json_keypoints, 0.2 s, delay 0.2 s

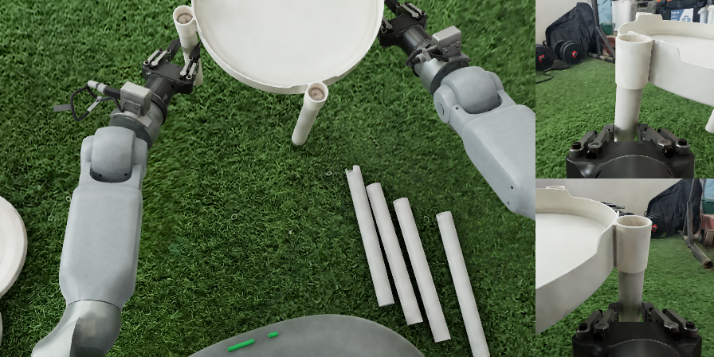R 726 -360 226, 92 17 -35, 18 -98 1, 28. L 727 -17 228, 77 -54 -34, -58 -81 -1, 29. Camera 119 8 1248, 30 -8 -95, -26 -96 0
{"right": {"points": [615.1, -380.5, 267.4, 721.4, -336.3, 225.8, 730.2, -383.4, 226.0]}, "left": {"points": [635.4, 48.1, 268.9, 713.4, -36.6, 227.3, 741.6, 2.9, 228.0]}}

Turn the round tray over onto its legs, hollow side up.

{"right": {"points": [618.5, -379.6, 245.0, 727.6, -349.6, 203.9, 731.3, -369.2, 204.0]}, "left": {"points": [637.8, 48.9, 243.5, 724.2, -24.0, 201.9, 735.7, -7.7, 202.1]}}
